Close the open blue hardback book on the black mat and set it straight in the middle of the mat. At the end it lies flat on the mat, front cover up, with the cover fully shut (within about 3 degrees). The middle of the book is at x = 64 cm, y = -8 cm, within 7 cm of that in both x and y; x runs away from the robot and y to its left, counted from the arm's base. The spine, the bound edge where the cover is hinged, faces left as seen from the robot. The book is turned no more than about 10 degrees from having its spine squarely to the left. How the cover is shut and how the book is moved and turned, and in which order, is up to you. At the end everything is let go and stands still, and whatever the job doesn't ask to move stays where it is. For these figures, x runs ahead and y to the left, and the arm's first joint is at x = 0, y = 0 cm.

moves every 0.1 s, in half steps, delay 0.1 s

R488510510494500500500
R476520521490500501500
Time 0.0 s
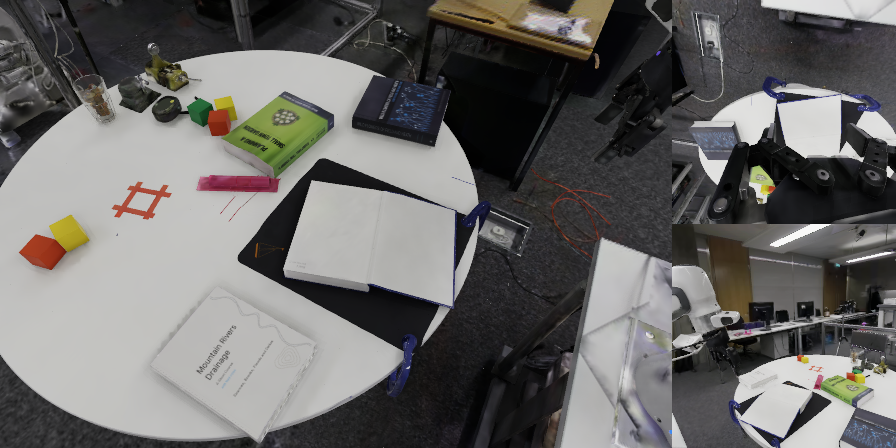C553 R598609371480597514462505407087e689533271

R456534537481498503495
R439544551476498502495
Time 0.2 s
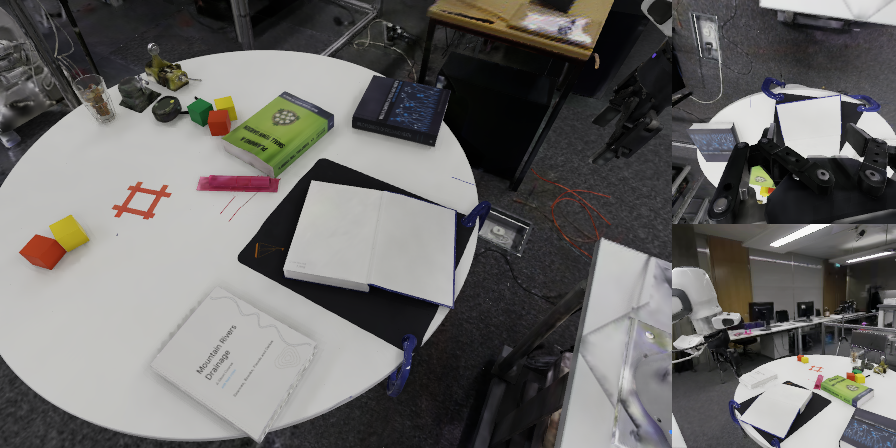C553 R598611372480597512462503408087e687532273

R446536551477496501500
R442540559477496498500
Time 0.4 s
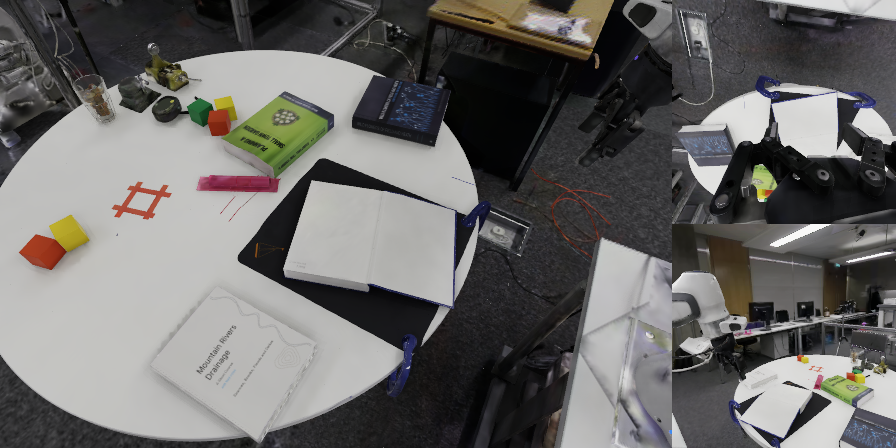C553 R594614373478597506462497407082e684528279

R439542564477496498500
R442538562479496500500
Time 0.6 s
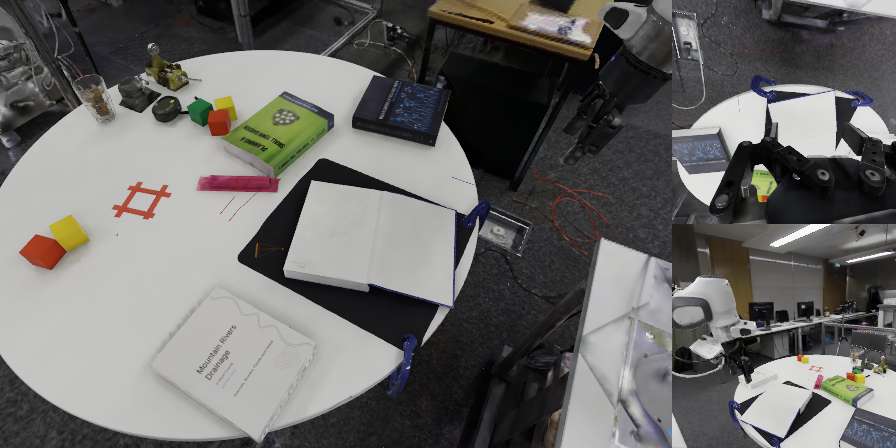C553 R590617376478598500463491408082e679524286

R440544566476496499493
R437550568476496499493
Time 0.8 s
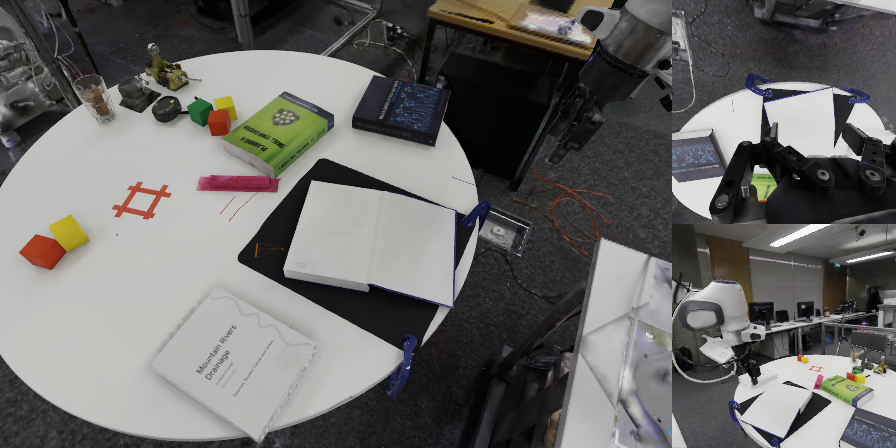C553 R587620379477597494464485408082e673521293

R442546565477496498494
R443550566479496497500
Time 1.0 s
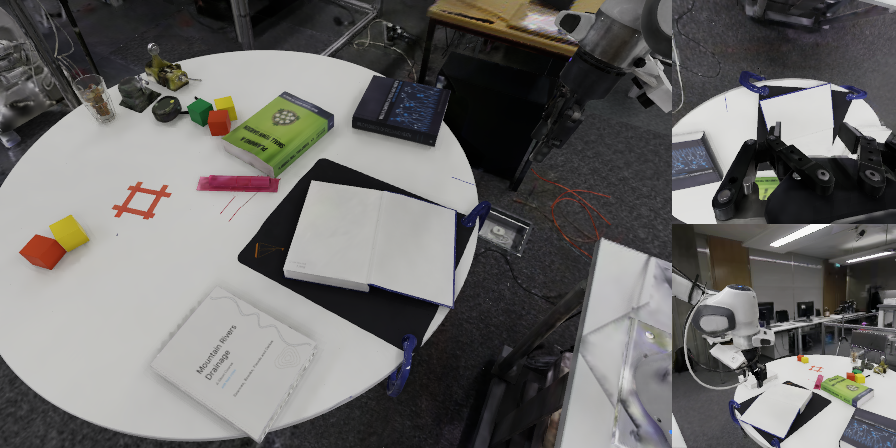C553 R582624382476596487464479409075e665519300

R440552566476496497500
R447544558478496495500
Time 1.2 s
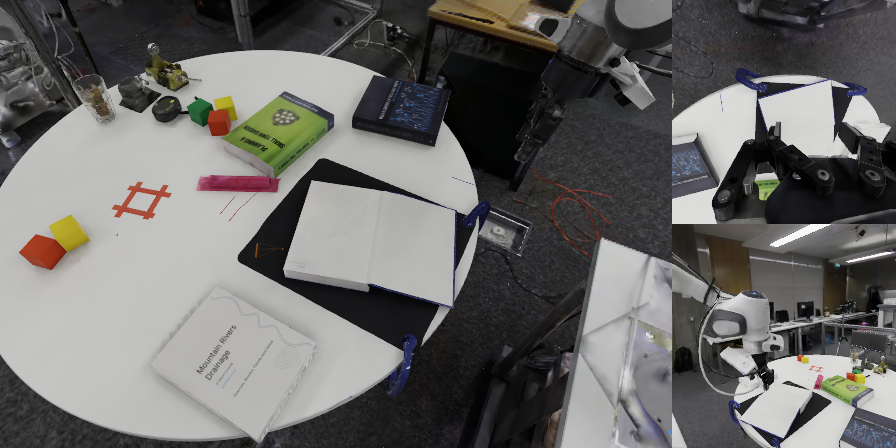C553 R578627386475595482464474410075e656518306

R446548561476494497492
R443554563476494497492
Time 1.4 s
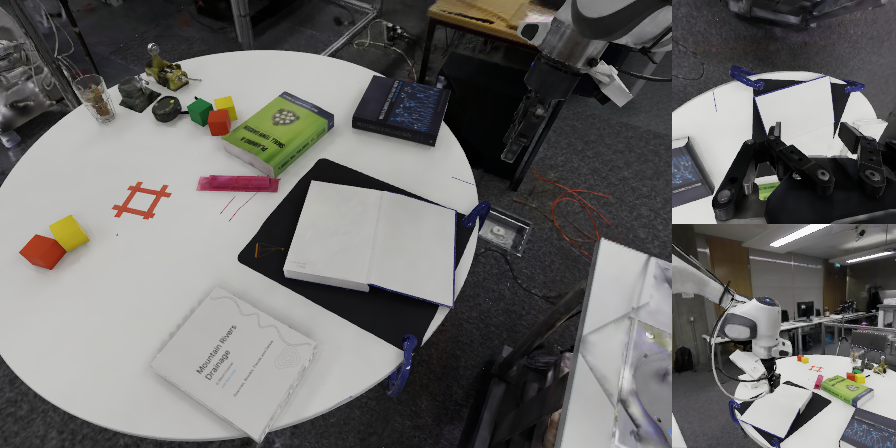C553 R576630388475594478464470412075e648517309

R450548558479494497494
R449556561478492495500
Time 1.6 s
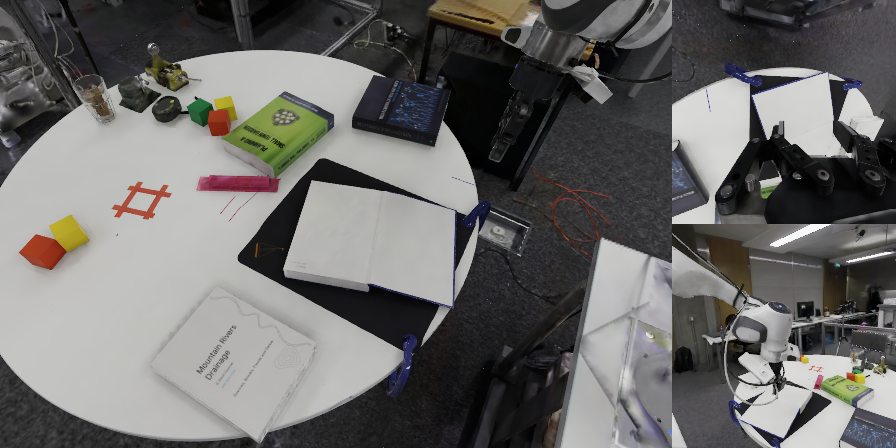C553 R571634392475592471465463414067e634519314

R448560562476492497500
R454552557477494498500
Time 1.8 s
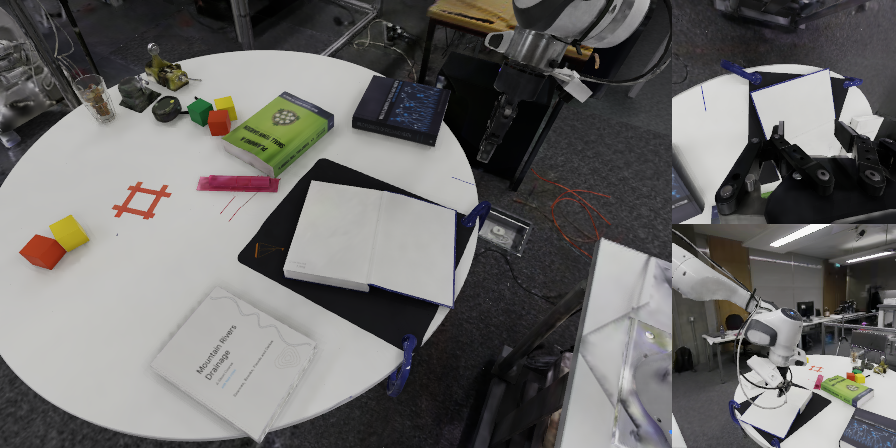C553 R567638394476591466465459416068e623523318

R452558558476494499493
R448562559474494501493
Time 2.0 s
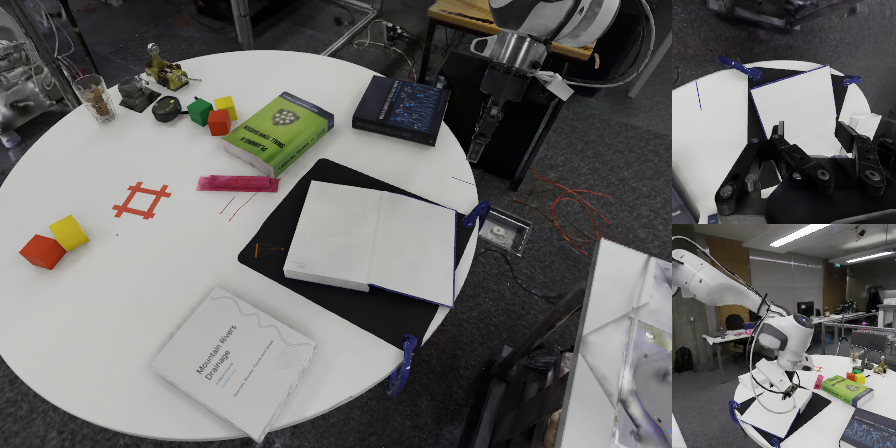C553 R564642398477589461466454418067e614527323

R453552553476494502494
R451556554476494502500
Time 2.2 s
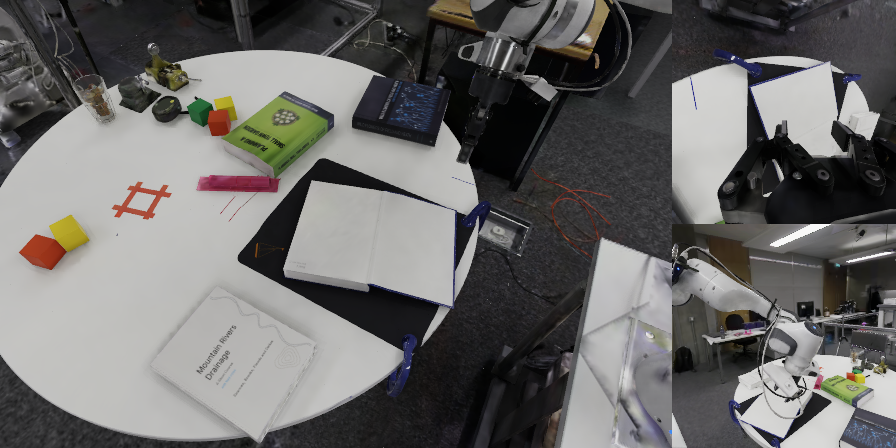C553 R561647400477586455466450420061e608533328

R449560554474494503500
R452550548477496504500
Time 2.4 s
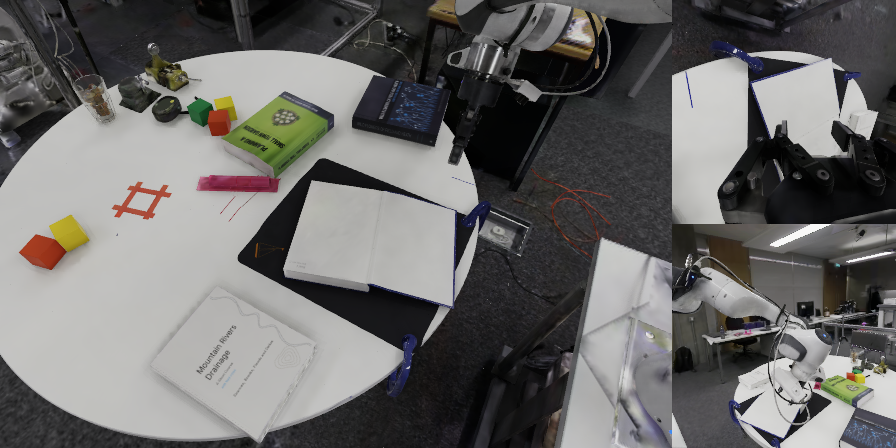C553 R558651403477584450467445423061e603539334

R452556551474496503493
R455554549474496503493
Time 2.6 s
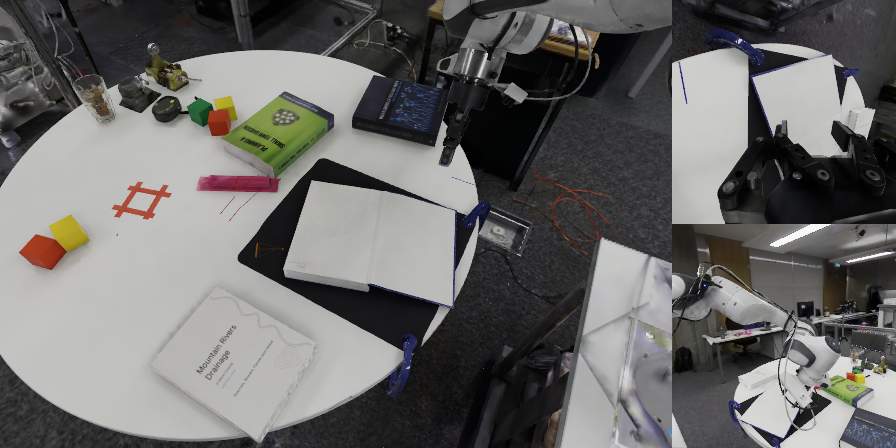C553 R555655406477581446468441426060e600546340

R456550547476496502494
R465536540483498501500
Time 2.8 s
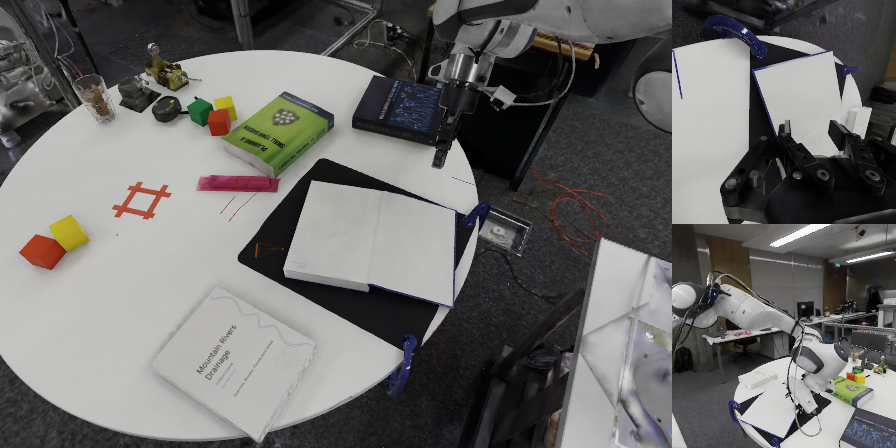C553 R552660408477577441469437429054e599553345

R469528534484500500500
R470520530486500502500
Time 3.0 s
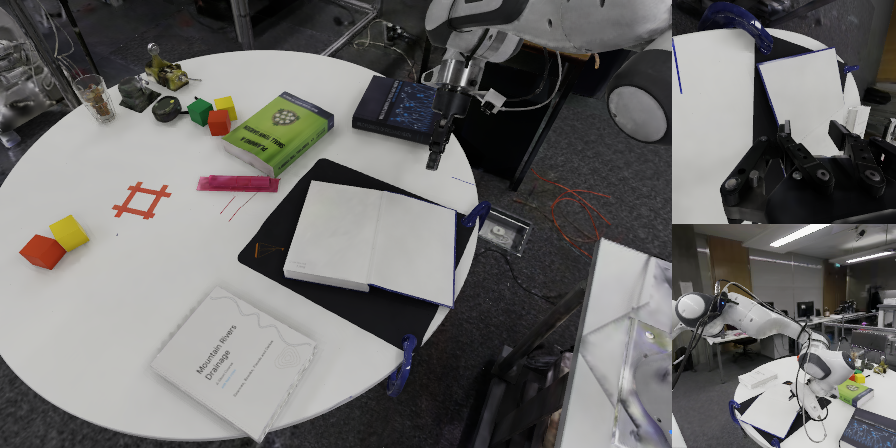C553 R551664410477575438470434431054e598559350

R472514526486500502500
R474512525488500502500
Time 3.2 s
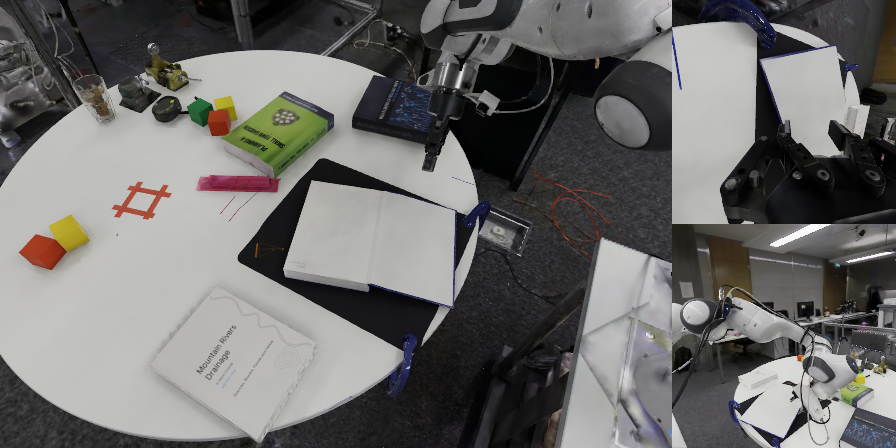C553 R549666411478573436470432433054e598564353

R480512522488500502500
R481510521490502501500
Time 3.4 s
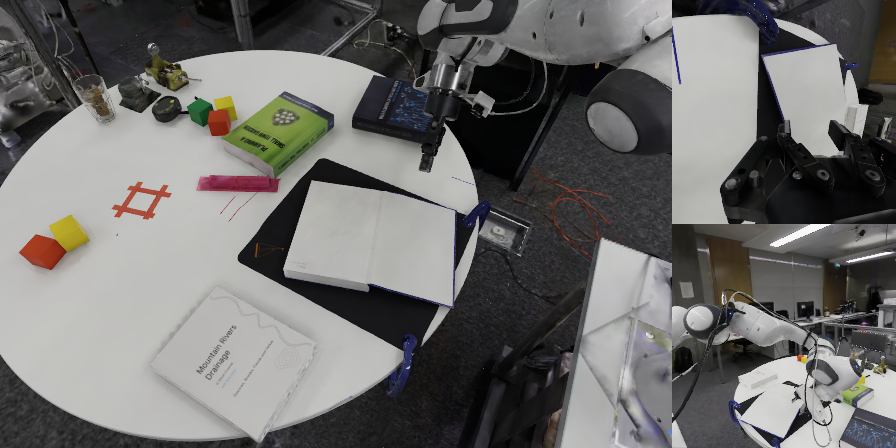C553 R548667412478572434470431434054e598568355

R481508518490502501500
R481506518490502501500
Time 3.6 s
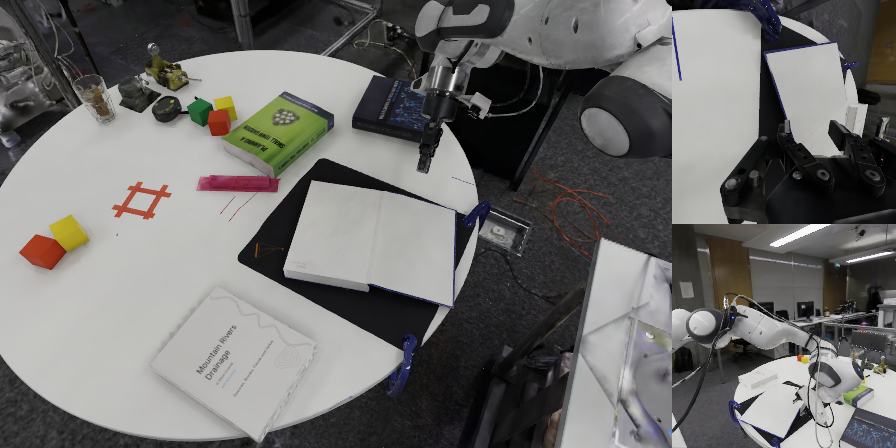C553 R547669413478571433470430435054e598571357

R483504517491502502500
R486500514491502502500
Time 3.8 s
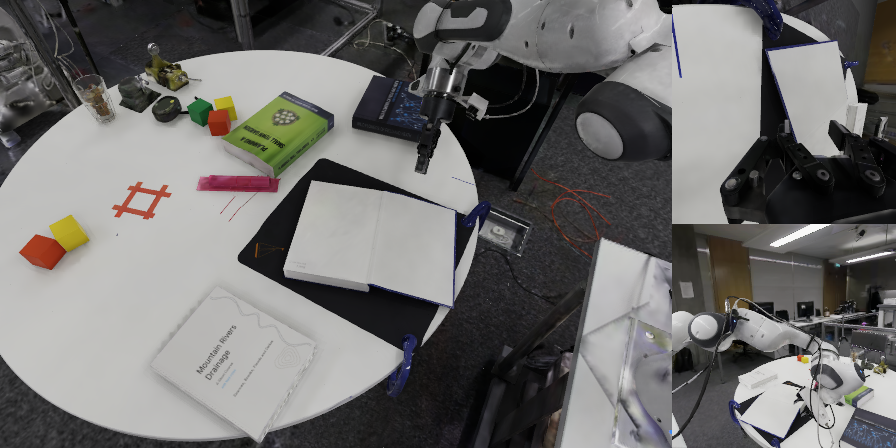C553 R546670414478570432470429437054e599573358

R489496512494502502500
R491492511
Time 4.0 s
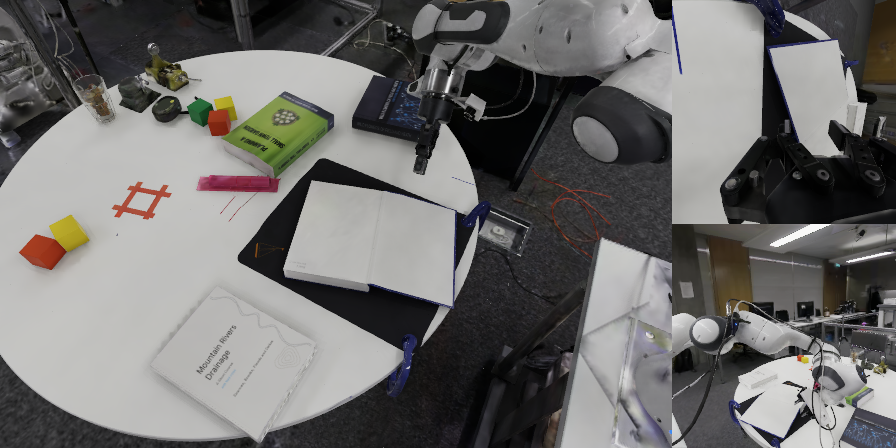C553 R546671414478569431470428437054e599576359

R491490508
R492488506
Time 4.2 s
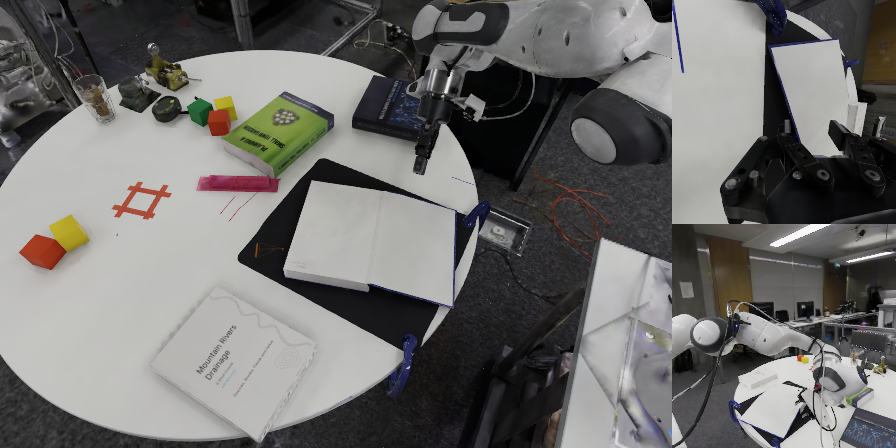C553 R546671415478569431471428437054e599576360

R492488506
R495490507
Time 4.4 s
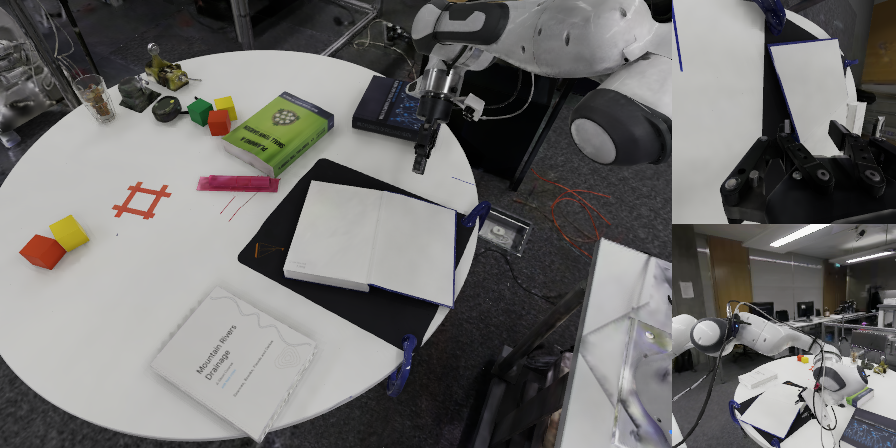C553 R545671415478569431471428437054e599577360

R497494505
hold
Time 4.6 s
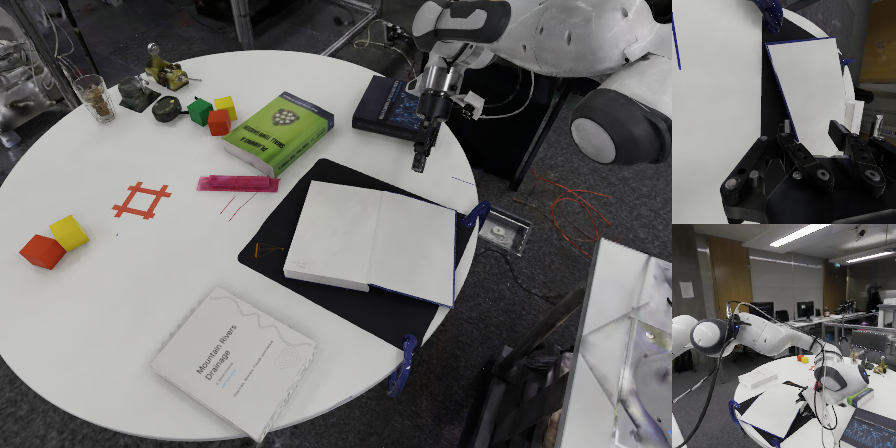C553 R545670415477568430471427438054e600577361

hold
hold
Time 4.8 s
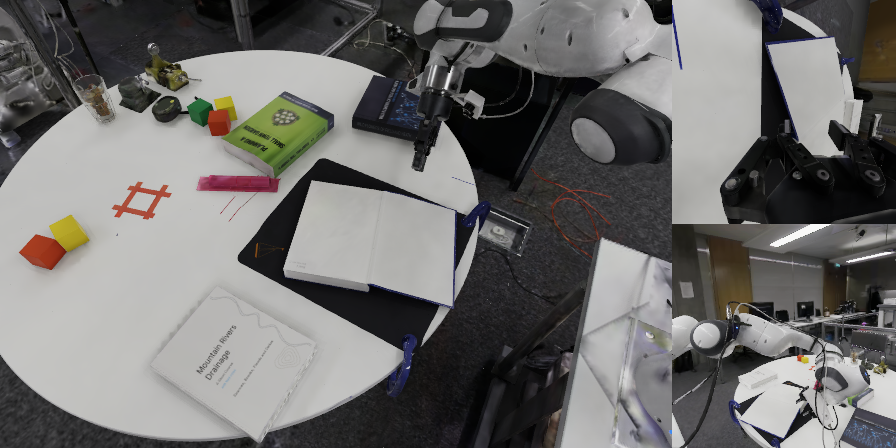C553 R545670416476567430471426439054e600578361

hold
hold
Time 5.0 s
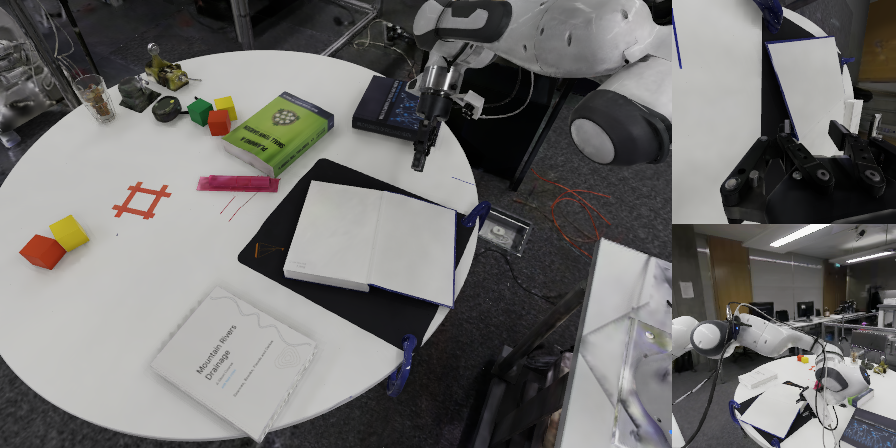C553 R545670416476567430471426439054e601578361

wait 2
R493512495500504500500
R484522493500510500500
R473538489500518500500
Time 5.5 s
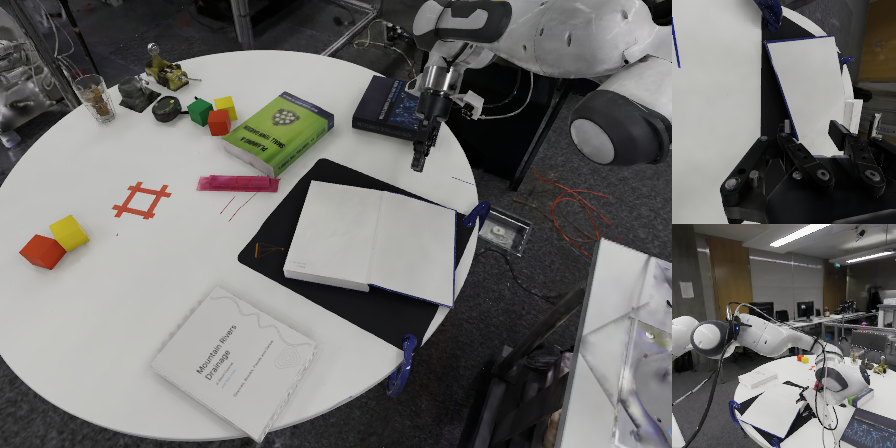C553 R544670415476567430470426440054e600578361

R466554484502522499500
R464562478503526497500
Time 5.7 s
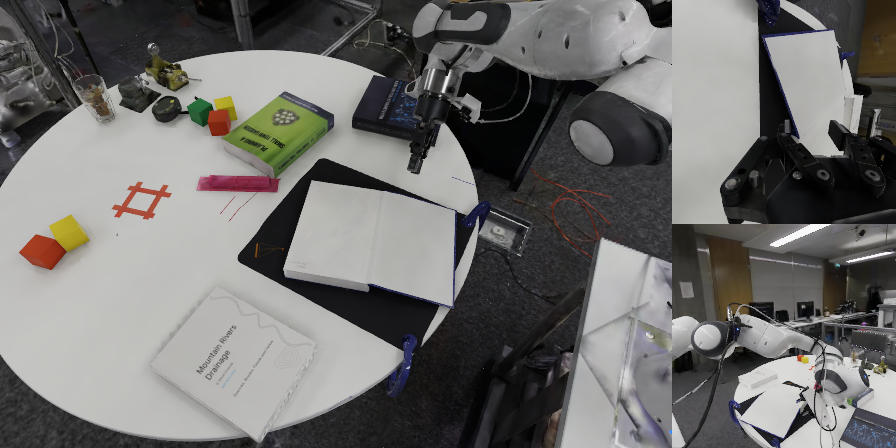C553 R543671415474567430469426441054e600579361

R465564474503526497500
R471554472503524497500
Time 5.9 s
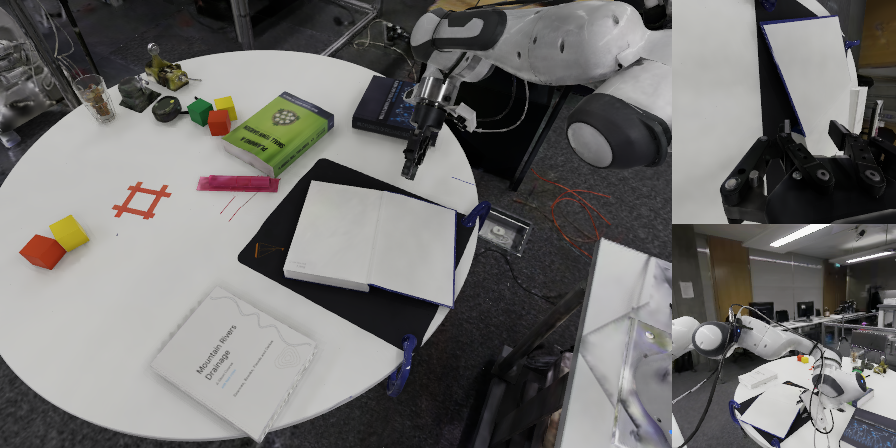C553 R539676414469566432465426443054e599579360

R480542470503522497500
R490526466503516497500
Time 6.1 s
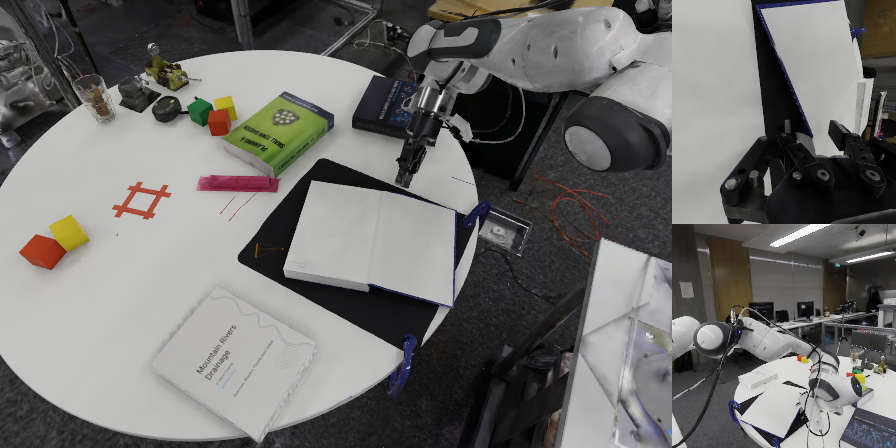C553 R536681412466567434461426445054e597579359

R496512464503512500500
R498500460503508500500
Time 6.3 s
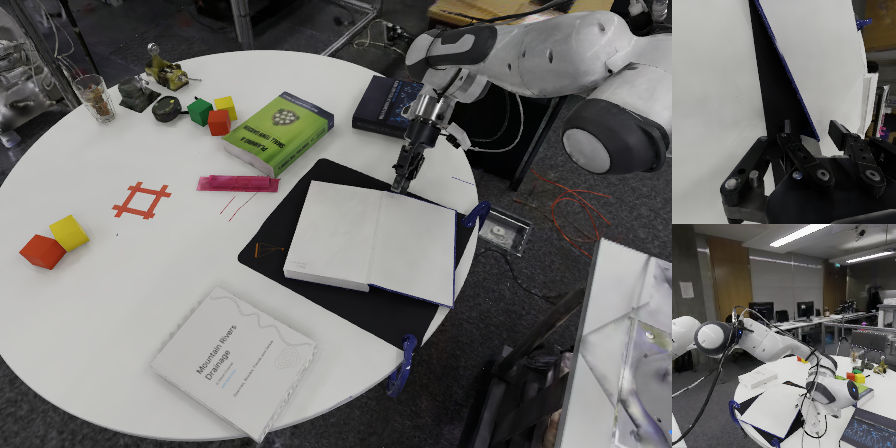C553 R535684411464567434459426447054e596579358

R499492459503506500500
R502484465502508496495
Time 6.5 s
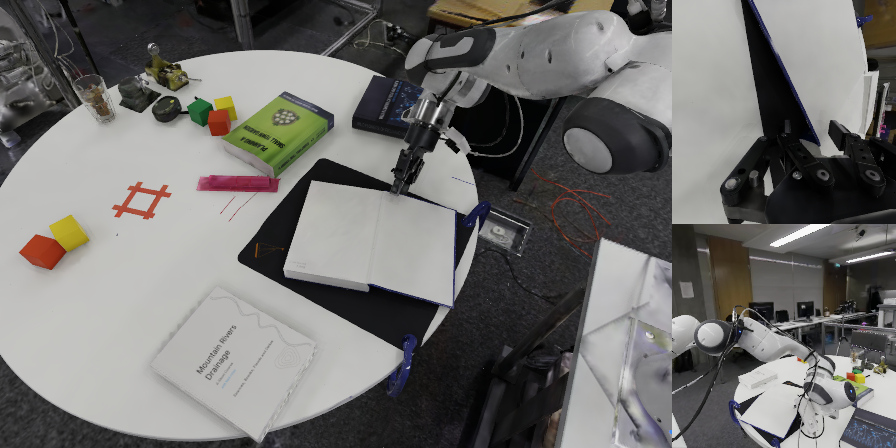C553 R534685409463566435458425448054e596577357

R505478472501512492495
R507474481496520483494
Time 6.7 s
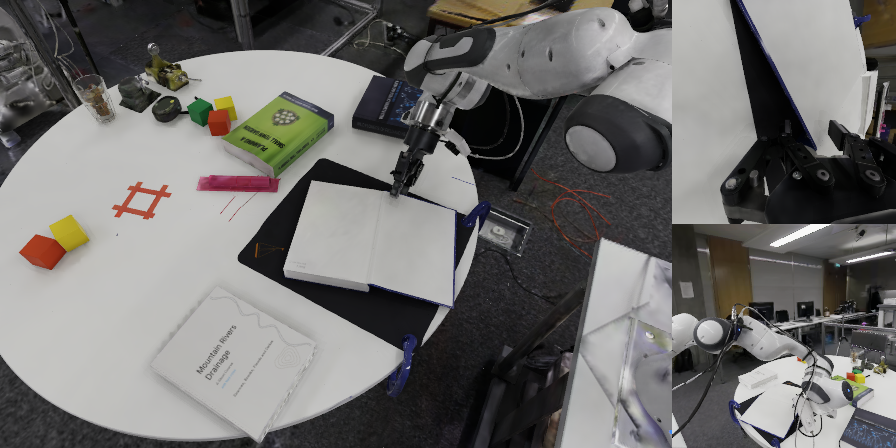C553 R534684407463566435457426449051e595576356

R509470489491528476500
R510470494488532471500
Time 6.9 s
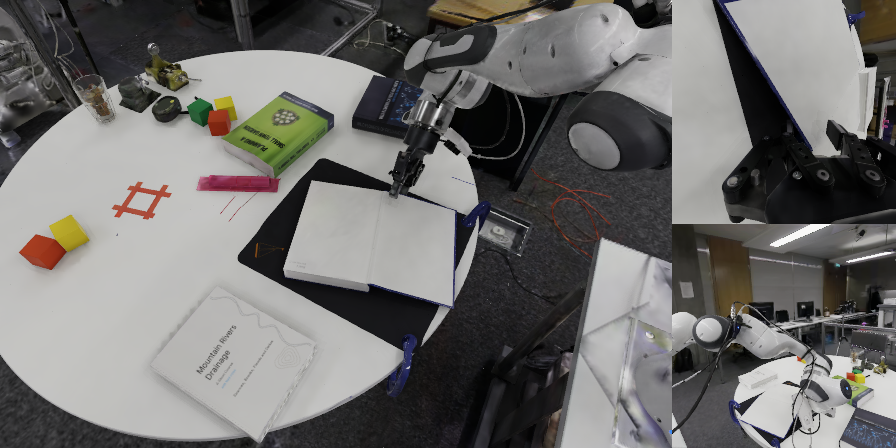C553 R534683406463566435452426452048e595574356

R510468494487534469500
R508468494486536468495
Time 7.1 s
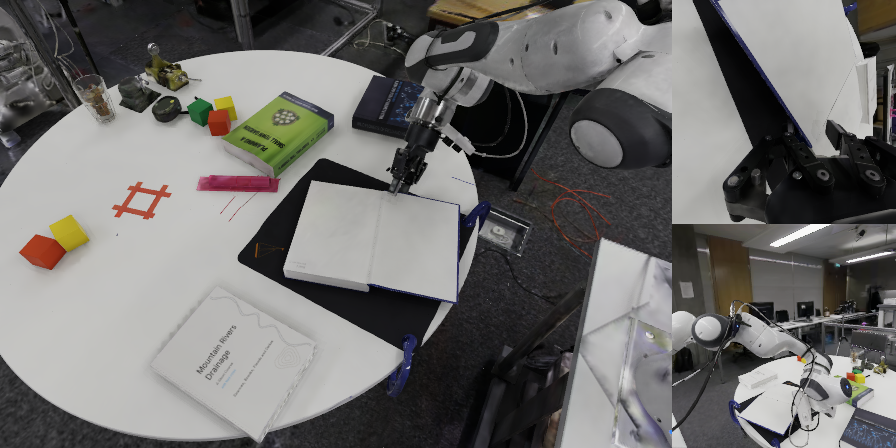C553 R534681407463567435444428459047e595573355

R508466494483536467495
R508464491483536467491
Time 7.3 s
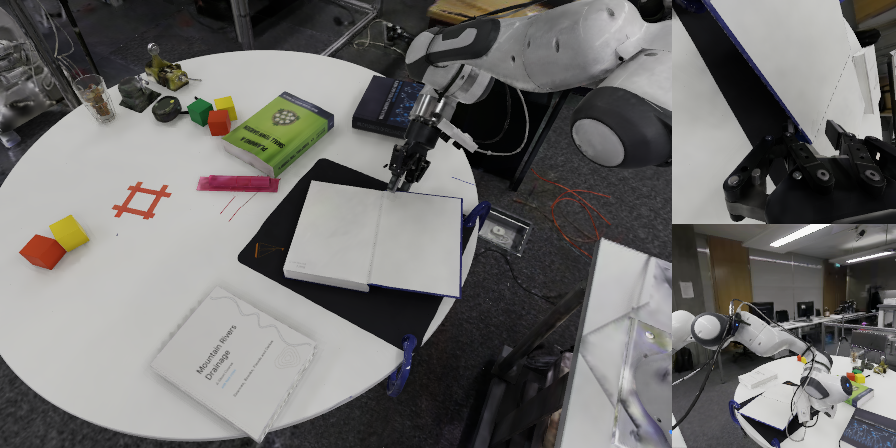C553 R534680408463567436435432467044e595572355

R508462488480536467495
R506462482480534467491
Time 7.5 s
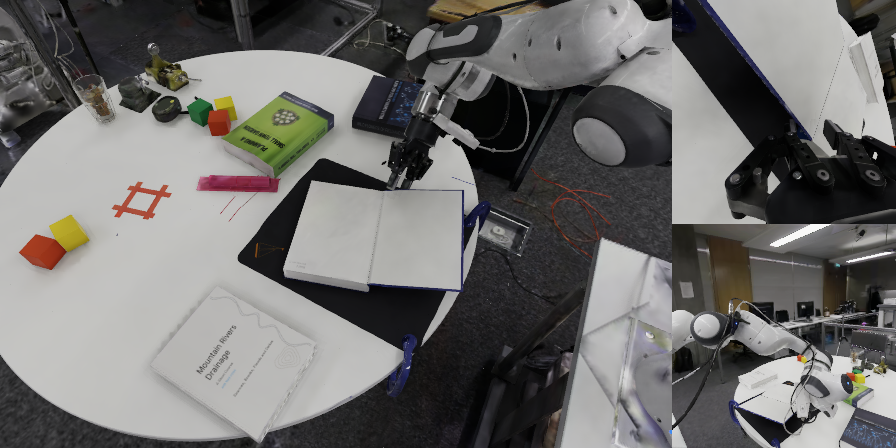C553 R534679408462568437427436475039e595572355

R502462477480534467495
R498464473480534467490
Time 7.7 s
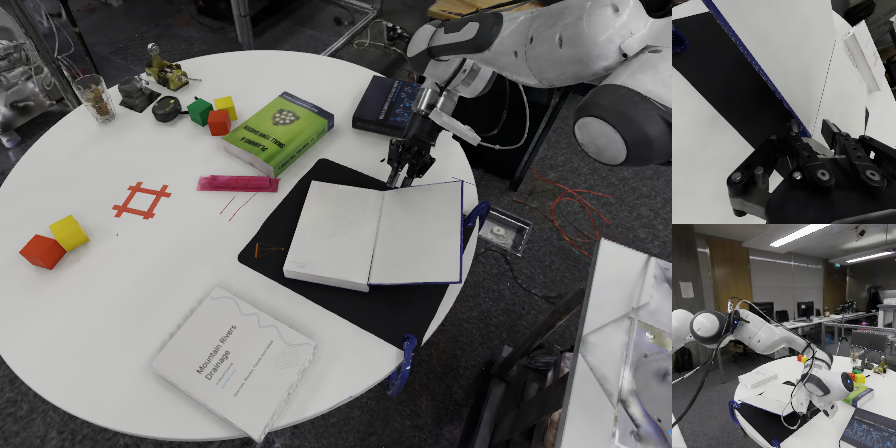C553 R534677409462568437420442485034e595571354

R494464468479534468494
R490464466479534468489
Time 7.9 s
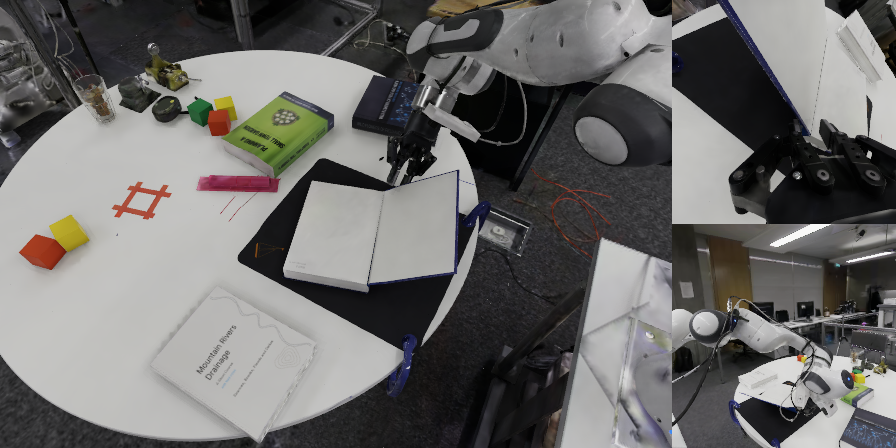C553 R533676409463568437415448494029e595570354

R487464466479536468494
R489468468482530473492
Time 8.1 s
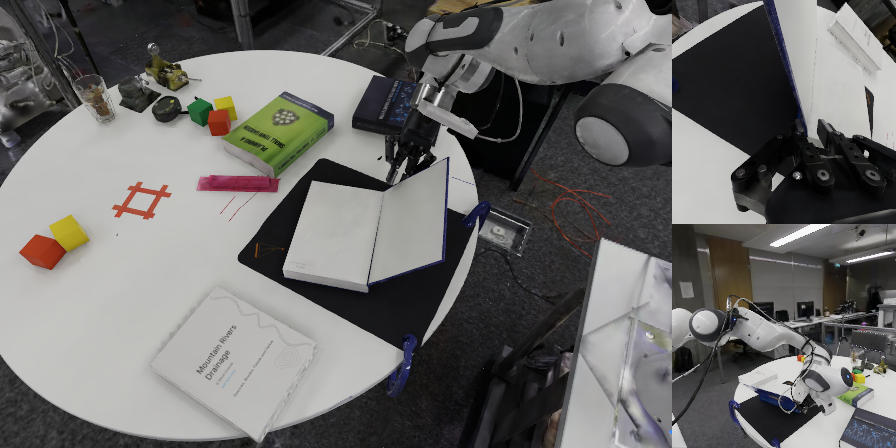C553 R532674408463568437411455504023e594570353

R492472472485524479500
R499478477491516486493
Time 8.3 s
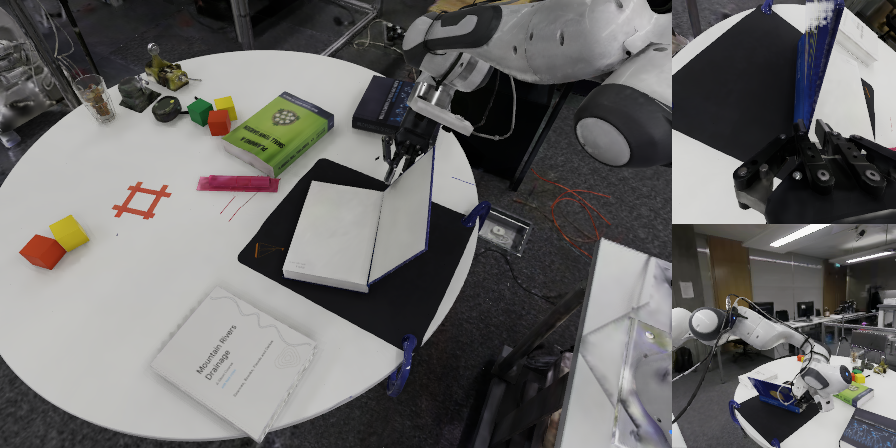C553 R530673407463568437409462512019e594569352

R506484482495510494500
R511488485497506497500
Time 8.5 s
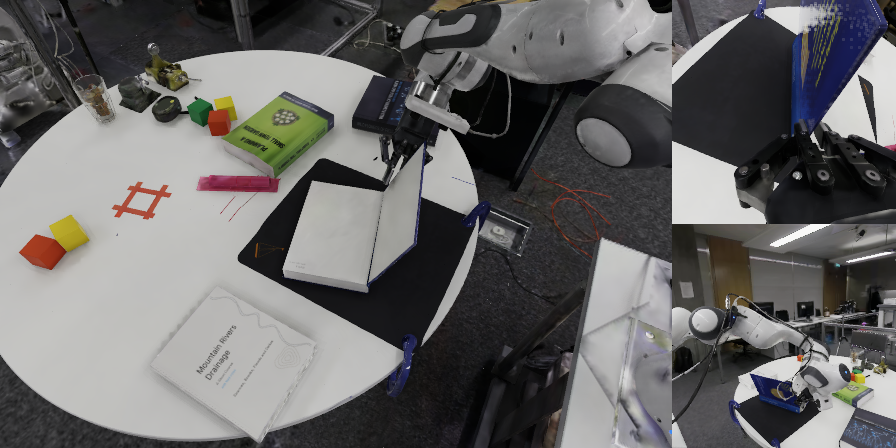C553 R529672406463568436408465516015e593569352

R513488484
R511488485
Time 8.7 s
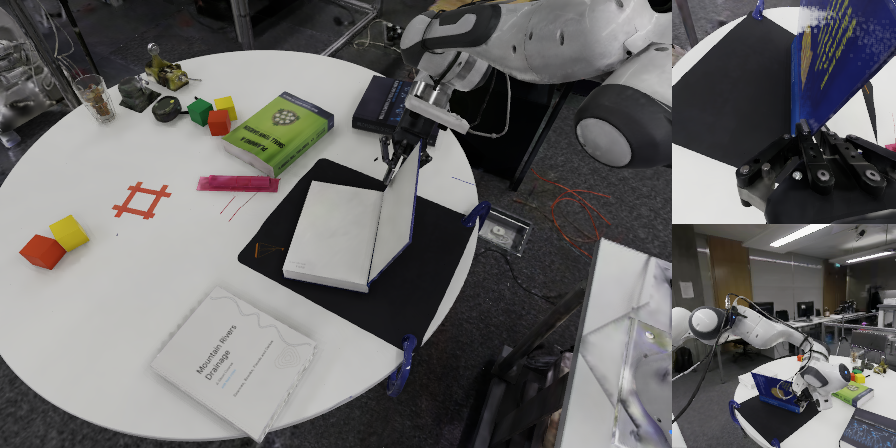C553 R529672406463568436408465517013e593568352

R511488485
R510490487
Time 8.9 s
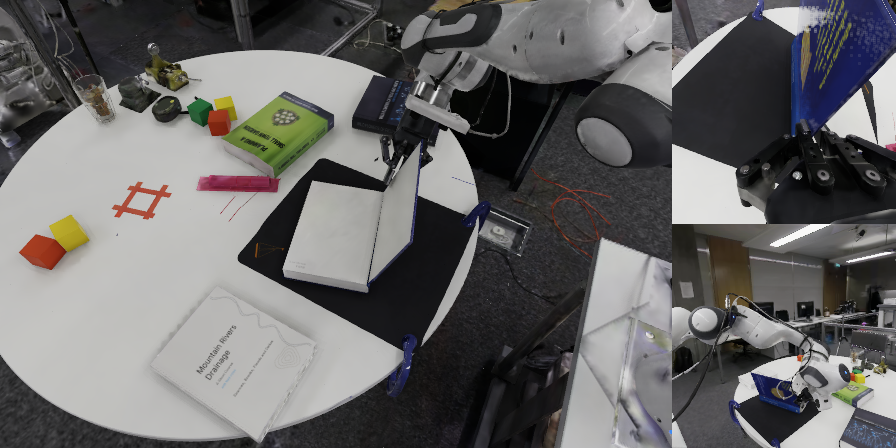C553 R529671406463568436408465518013e593568351

R509494489
R506500492
